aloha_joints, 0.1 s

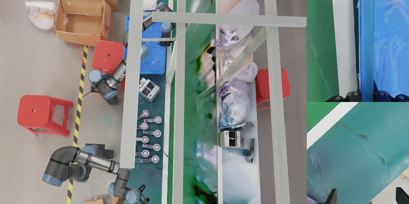R joints -106 -84 -114 -67 88 24, 388 -564 220, 6 -6 -100, -66 -75 0, 87. L joints -45 -147 -42 -261 -89 -43, 550 663 87, 2 0 -100, -100 3 -2, 15. Camera 486 -298 2127, -1 21 -98, 100 4 0
[-0.778, -2.558, -0.736, -4.551, -1.561, -0.752, 0.18, -1.852, -1.463, -1.998, -1.176, 1.534, 0.427, 0.99]

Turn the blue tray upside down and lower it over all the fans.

[-0.729, -2.404, -0.787, -4.527, -1.421, -0.713, 0.00, -1.852, -1.463, -1.998, -1.176, 1.534, 0.427, 1.00]
